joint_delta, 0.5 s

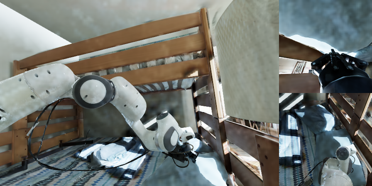R joints 10 62 6 -77 -23 175 17, 819 256 164, 57 19 -80, -29 96 2, 0. Camera 377 -393 502, 24 97 10, 97 -23 -9

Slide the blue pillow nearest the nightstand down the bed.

R503611514652502459474500
